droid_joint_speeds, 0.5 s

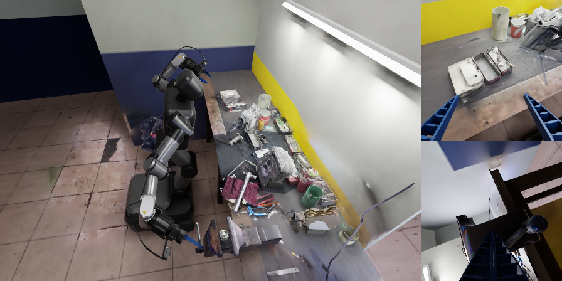R joints 41 -49 -75 -44 44 -60 112, 36 -824 86, 82 -53 -20, -1 34 -94, 0. L joints 44 58 91 -122 -56 -80 -67, 245 417 223, 78 -30 -55, -37 -93 -2, 101. Camera 36 -1163 1060, 10 71 -70, 99 -14 0

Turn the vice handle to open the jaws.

[0.05, 0.19, 0.02, -0.32, 0.02, 0.11, 0.07, 1.00, 0.00, 0.00, 0.00, 0.00, 0.00, 0.00, 0.00, 0.00]
